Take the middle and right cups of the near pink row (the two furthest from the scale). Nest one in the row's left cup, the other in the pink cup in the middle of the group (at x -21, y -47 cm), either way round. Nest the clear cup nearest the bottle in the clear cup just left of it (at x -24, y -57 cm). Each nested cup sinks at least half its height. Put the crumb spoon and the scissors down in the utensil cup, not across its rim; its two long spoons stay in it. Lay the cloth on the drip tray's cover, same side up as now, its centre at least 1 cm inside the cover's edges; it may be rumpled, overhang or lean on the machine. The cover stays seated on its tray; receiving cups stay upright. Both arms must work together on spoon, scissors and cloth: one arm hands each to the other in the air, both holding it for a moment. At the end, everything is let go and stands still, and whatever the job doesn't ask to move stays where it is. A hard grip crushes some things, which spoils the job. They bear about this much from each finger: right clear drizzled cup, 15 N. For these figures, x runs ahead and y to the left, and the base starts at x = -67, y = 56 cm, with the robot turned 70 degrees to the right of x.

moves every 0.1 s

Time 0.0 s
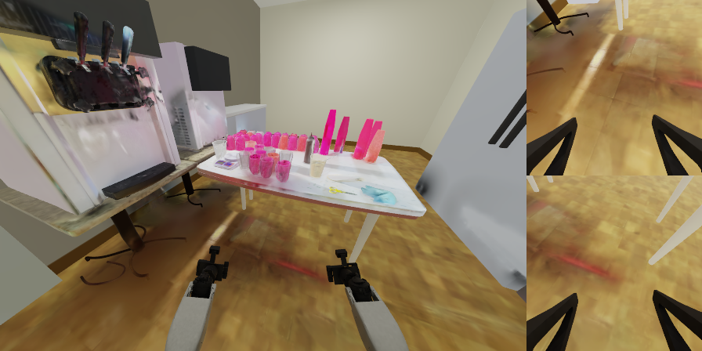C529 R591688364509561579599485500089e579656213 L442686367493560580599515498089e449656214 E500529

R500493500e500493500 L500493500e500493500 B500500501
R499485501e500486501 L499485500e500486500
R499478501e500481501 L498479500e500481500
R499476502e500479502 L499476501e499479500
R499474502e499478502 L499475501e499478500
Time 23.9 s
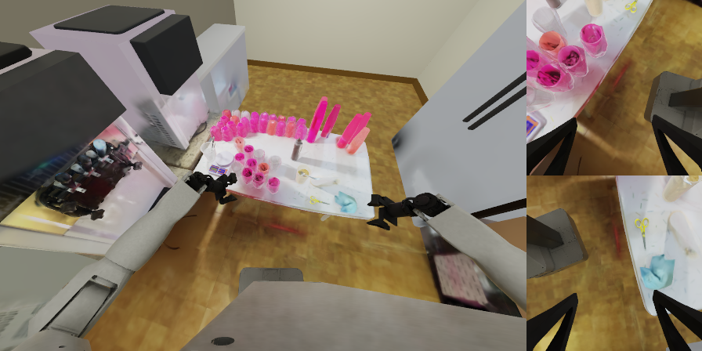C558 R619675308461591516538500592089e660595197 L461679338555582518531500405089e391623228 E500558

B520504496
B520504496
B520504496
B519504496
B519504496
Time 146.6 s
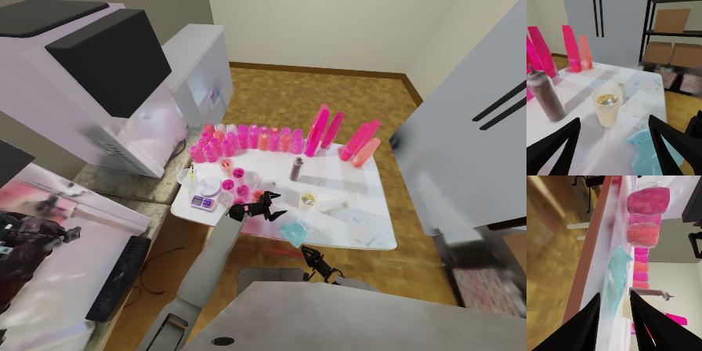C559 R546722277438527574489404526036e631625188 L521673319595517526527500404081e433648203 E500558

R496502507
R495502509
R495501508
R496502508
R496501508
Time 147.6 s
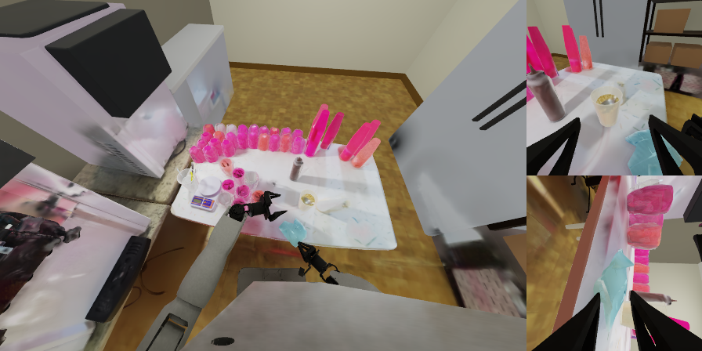C559 R542722282438527574489404526036e629628190 L521673319595517526527500404081e433648203 E500558

R496501508
R495502508
R497502507
R498501506
R499501503500500500495
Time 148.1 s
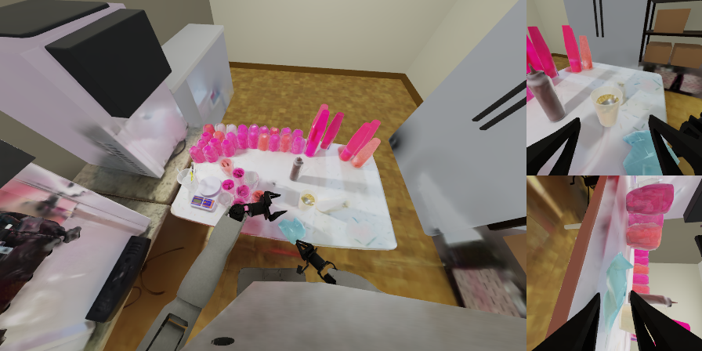C559 R540722284438527574489404526035e627629191 L521673319595517526527500404081e433648203 E500558

R500501503500500500495
R501502503500500500490
R501502502500500500490
R501501502500500500490
R500501502500500500490
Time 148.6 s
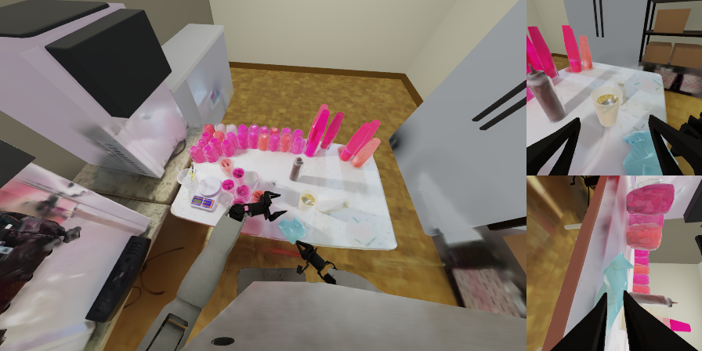C559 R540722284438527574489404526017e627629191 L521673319595517526527500404081e433648203 E500558

R501501502500500500490
R501501502500500500493
R501502501500500500495
R501502500500500500495
R501502500500500500495
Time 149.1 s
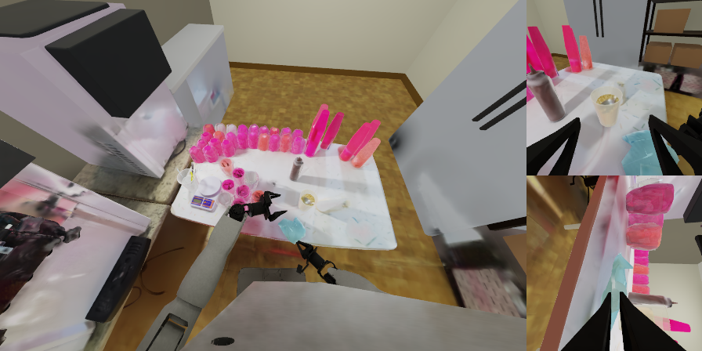C559 R540722284438527574489404526010e627629191 L521673319595517526527500404081e433648203 E500558

R500502500500500500505
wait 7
R501501498500501500500
R501502496
R503503490500503500500
R504504484499505500500
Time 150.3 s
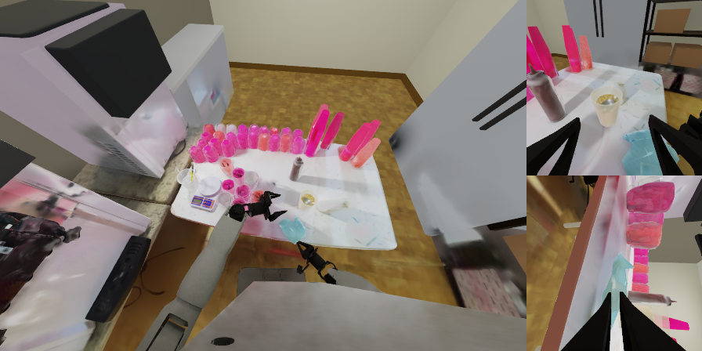C559 R541723283439527575489404526010e627629190 L521673319595517526527500404081e433648203 E500558

R504505480499505500500
R503505481499504501500
R502504487499503501500
R502503493499503500500
R502501497499502500540
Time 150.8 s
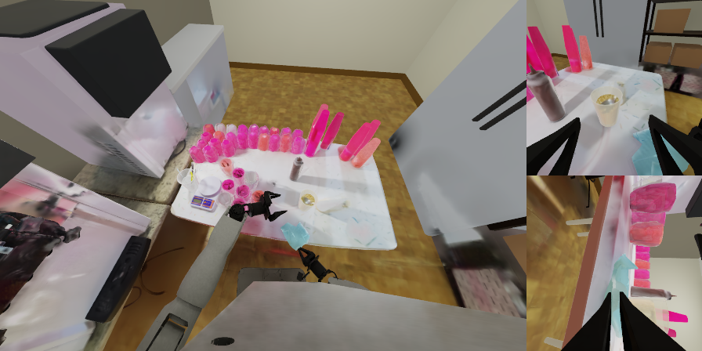C559 R542724277443528577490404527015e627628186 L521673319595517526527500404081e433648203 E500558

R501501499499502501540
R501500500500501501540
R502501501500501500522
R501501500500501500510
hold
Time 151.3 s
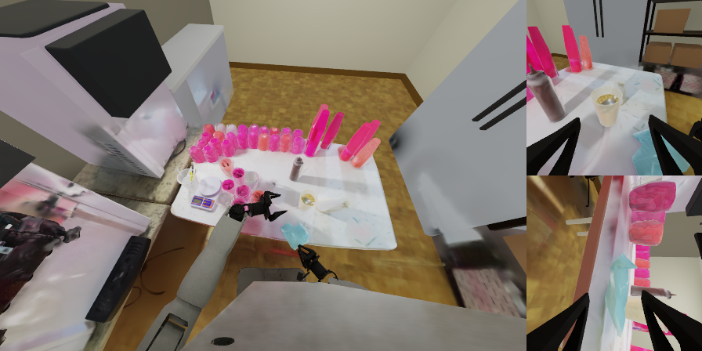C559 R542724277443528577490404527062e627628186 L521673319595517526527500404081e433648203 E500558

hold
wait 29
R499502501
R498502502500501500500
R497502505500503500500
R496502507499504500500
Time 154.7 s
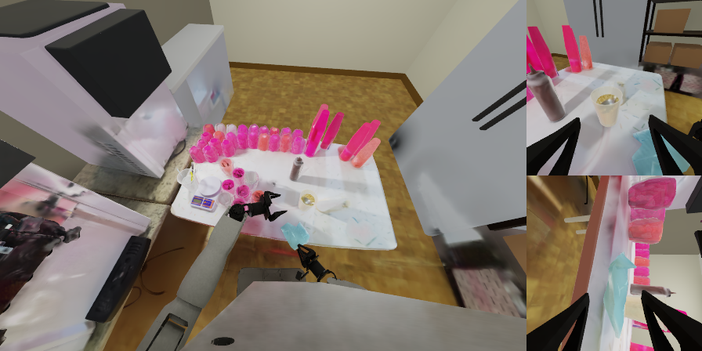C559 R542723278445527579491404527062e626629185 L521673319595517526526500404081e433648203 E500558

R496503505499503500500
R496503504500503500500
R496503504500504500500
R496503505499504500500
R495504504499503500500
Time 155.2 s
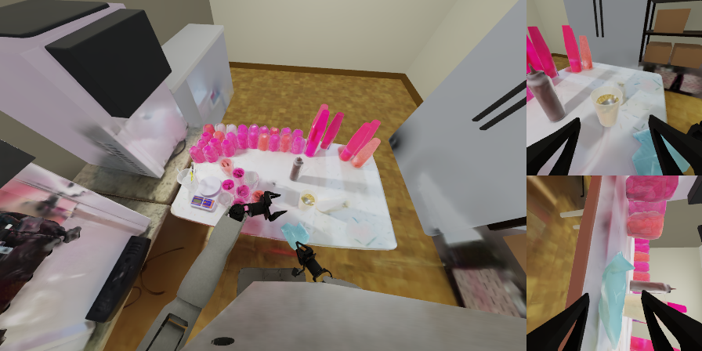C559 R539723281450527582494404527062e623631185 L521673319595517526526500404081e433648203 E500558

R496504504499503500500
R496504505500503500500
R496504505499503499500
R496504505499504499500
R498503504
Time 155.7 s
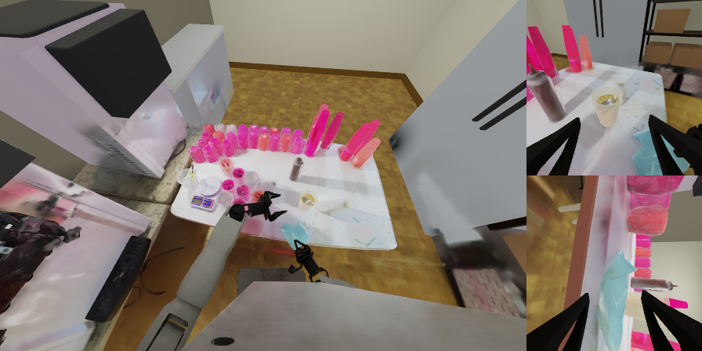C559 R538724283455528585495404528062e620633184 L521673319595517526526500404081e433648203 E500558

R498503502
R499504501
R500503501500501500495
R500503500500501500495
R500503500500500500490
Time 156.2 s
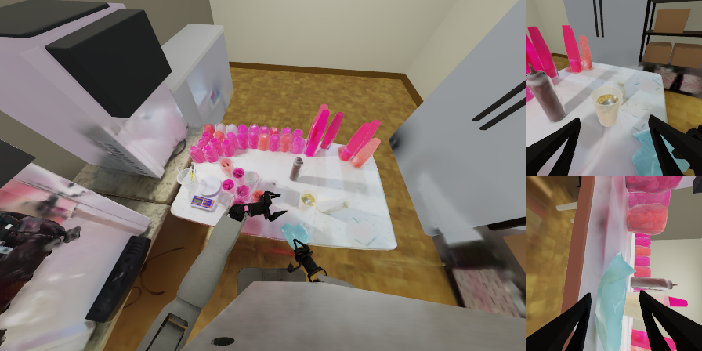C559 R537724284456527586495404528056e618633184 L521673319595517526526500404081e433648203 E500558

R501503499499500500490
R501503499499500499490
R501503500500500499490
R500503499500500500490
R499501500500499500490
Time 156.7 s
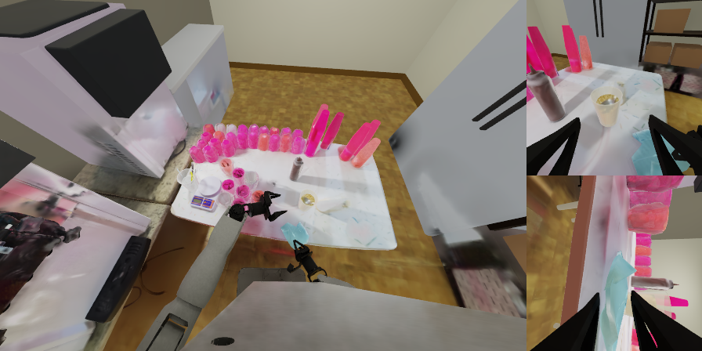C559 R537724284457528586495404529035e618633184 L521673319595517526526500404081e433648203 E500558

R500502500500499500490
R500501500500500500490
R499501500500500500490
R500501500500500500490
R500501500500500500490
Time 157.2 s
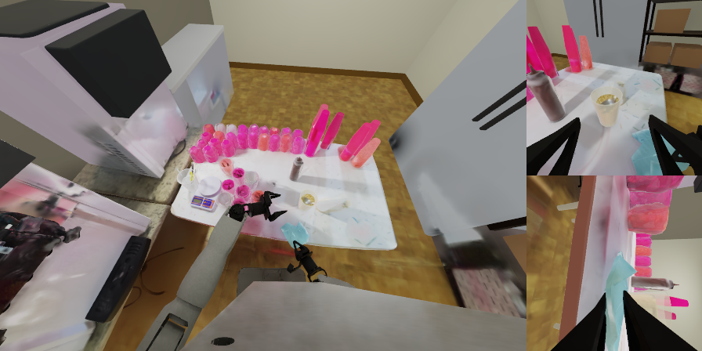C559 R537724284456528586495404529017e618633184 L521673319595517526526500404081e433648203 E500558

R500502500500500500491
R500502500500500500492
R500501500500500500494
R500501500500500500495
R500501500500500500495
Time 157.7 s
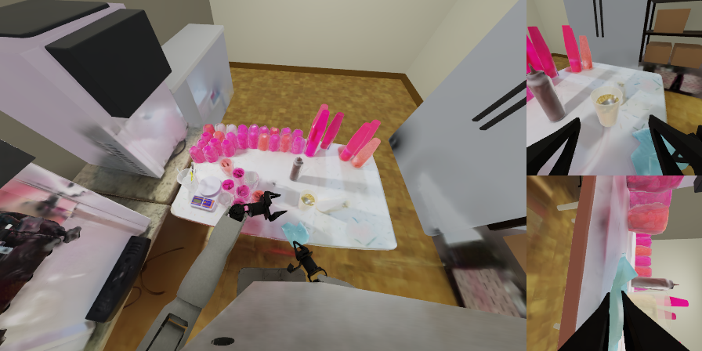C559 R537724284456528586495404529012e618633184 L521673319595517526526500404081e433648203 E500558

R500502500500500500505
hold
hold
hold
hold
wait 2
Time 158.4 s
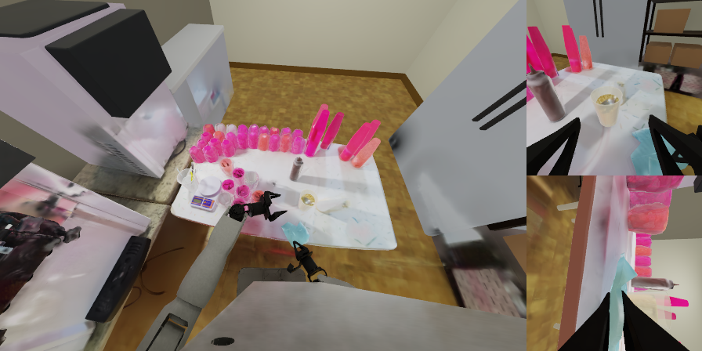C559 R537724284456528586495404529012e618633184 L521673319595517526526500404081e433648203 E500558

hold
hold
hold
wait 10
R501498500499501502500
R501495501498501505500
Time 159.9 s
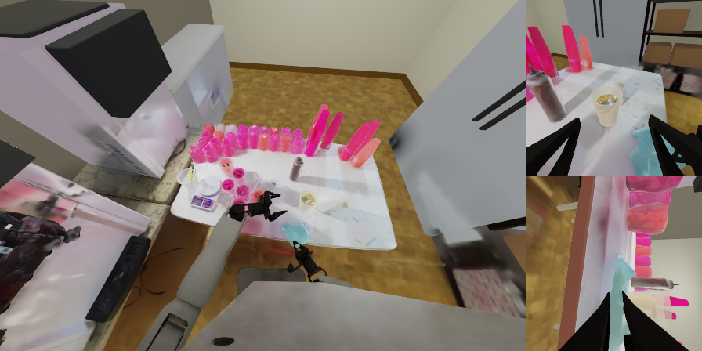C559 R537723284456528586497404529012e618633184 L521673319595517526526500404081e433648203 E500558

R503488501496503512500
R506484501494505516500
R508481501492506519500
R507482500491505520500
R508483501490505522500
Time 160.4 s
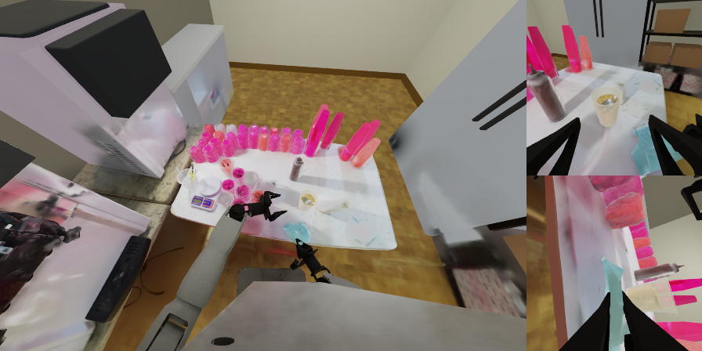C559 R539715286455524586529413539012e621630181 L521673319595517526526500404081e433648203 E500558

R509484502489505523500
R510485503488505523500
R510485503488505523500
R510485503488505523500 L499501498500502500500
R510484502488504523500 L498501495500504500500
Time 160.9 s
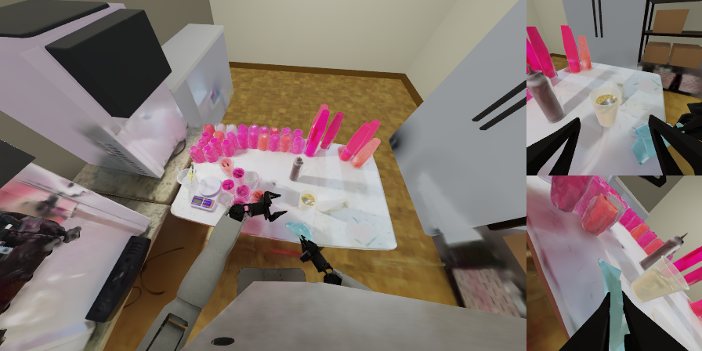C559 R544707288454522586564442550011e626626178 L521673318595517525525500403081e433648203 E500558

R510481502487502523500 L496500491500508499500
R511478503486501522500 L494500488500512499500
R512473504485499521500 L490500487500514499500
R512469505484497520500 L489499487501515500500
R511467506486492516500 L491499488501514500500
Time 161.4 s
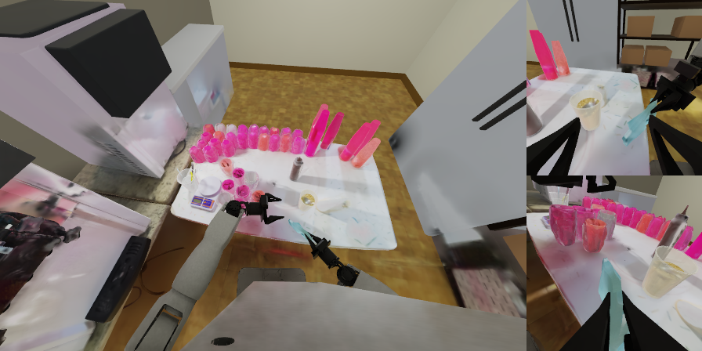C559 R548695289443525578578485561011e636618180 L519671311599514502502499400081e428647208 E500558

R511467509488489513500 L492500490501512500500
R510468513492483507500e530475525 L494501494500508499500
R509465519497479503500e527478530 L496502496500505500500
R509465523500476500500 L498502498
R508467523500475499500 L499502499
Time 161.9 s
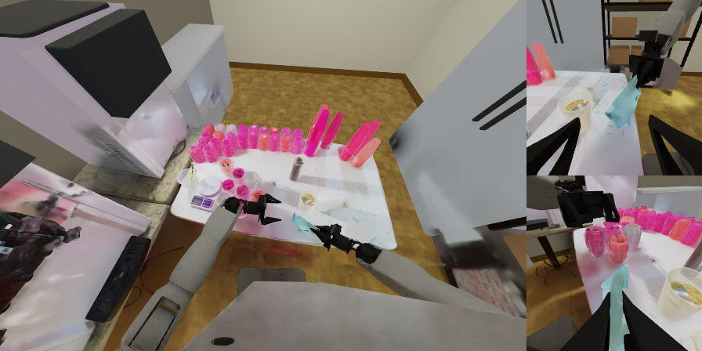C559 R550679294417526550552501585011e649607192 L517671308599514492492499400081e425647212 E500558

R508467525501474498500 L499502500
R508469525501476498500 L499502499
R506479518501485499500 L499502499
R505481516501487500500
R503482511499483500500
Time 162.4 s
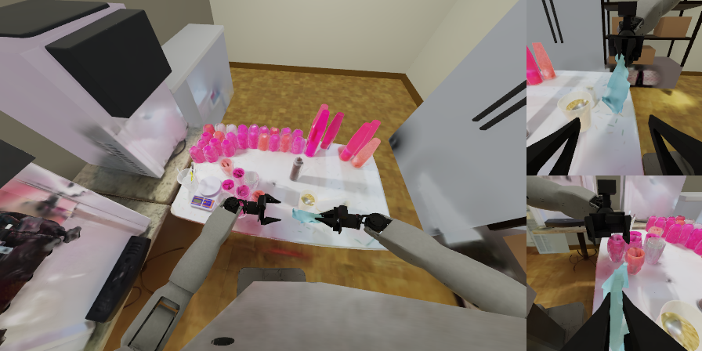C559 R553668300406528518519501598011e653604205 L517671308599514492492500400081e425646212 E500558

R503486512500487499500
R503484518502493500500
R500492509501497501500
R499499502
R499503499
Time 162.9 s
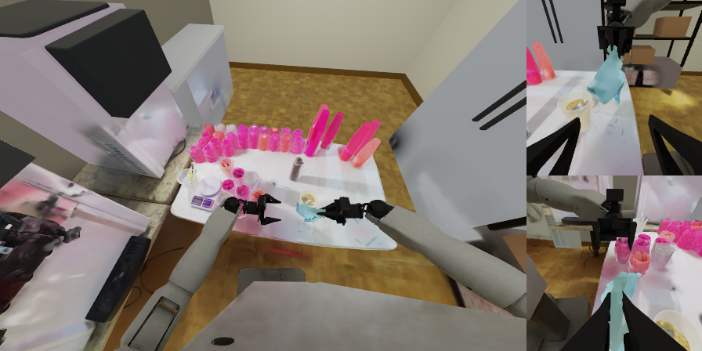C559 R554663304405529508508499600011e653604211 L517671308599514492492500400081e425646212 E500558

R499502499
hold
hold
hold
R499502500499500500505
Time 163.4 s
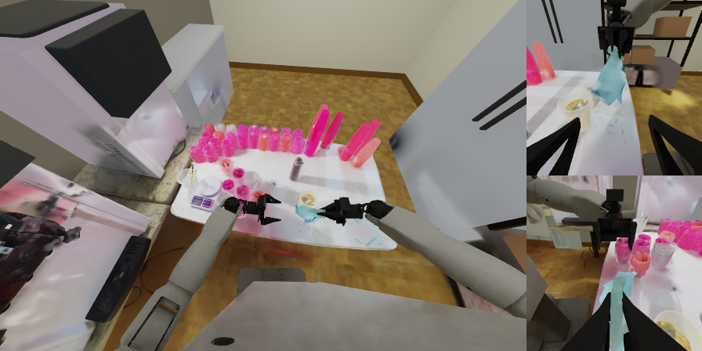C559 R554663304404528508508500600011e653604211 L517671308599514492492500400081e425646212 E500558

hold
hold
hold
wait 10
R500500500502499501500 L500501501499500499500
R500499501503498502500 L500500502498500499500
